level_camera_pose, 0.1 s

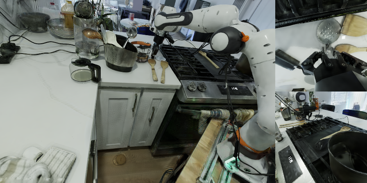R 189 431 994, -11 99 -1, -3 -1 -100, 30. Camera 447, 10 63 77, 99 -16 0
R547608498489599499497499400030

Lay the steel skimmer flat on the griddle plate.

R546609499489599500495499400030
